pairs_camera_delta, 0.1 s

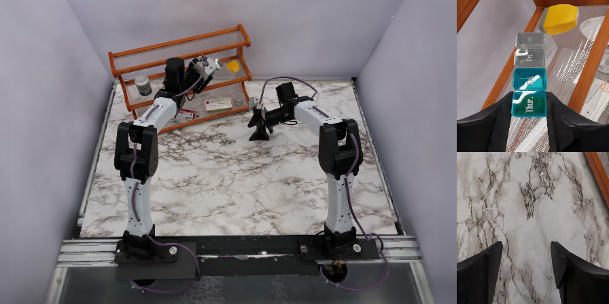R 87 -82 1061, -88 26 39, -5 -88 48, 60. L -92 -296 1041, 57 -57 60, 65 75 10, 39. Camera 962, 1 -49 -87

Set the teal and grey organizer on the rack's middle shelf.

R: position x=+0 y=+0 z=+0 grip=+1 | L: rotation rx=+0.0 ry=+0.0 rz=-0.1 grip=+16
